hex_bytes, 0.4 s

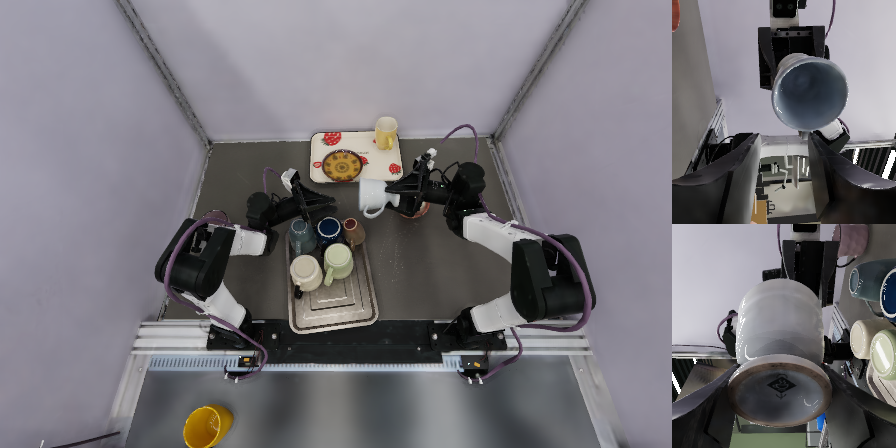R 112 601 413, -97 1 26, 1 100 -2, 63. L -36 638 415, 93 -9 37, -11 -99 2, 39. Camera 852, -3 88 48, 100 4 0

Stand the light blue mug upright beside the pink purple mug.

7F68057FE8067F77F9BF97F27DF8A680080080088B
